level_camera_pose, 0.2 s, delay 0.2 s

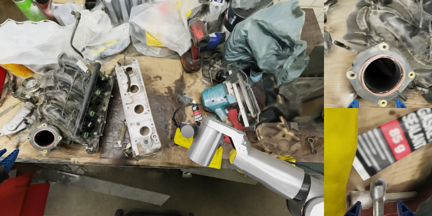R 204 713 175, 29 91 31, 13 -36 92, 31. L -423 492 55, -1 70 71, 100 0 2, 30. Camera 756, 0 94 35, 100 0 0
R551678294529591531513464592031 L394623264499570571600500502030

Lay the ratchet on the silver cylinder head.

R551680294529590531513464592032 L394623264499571571600500502030
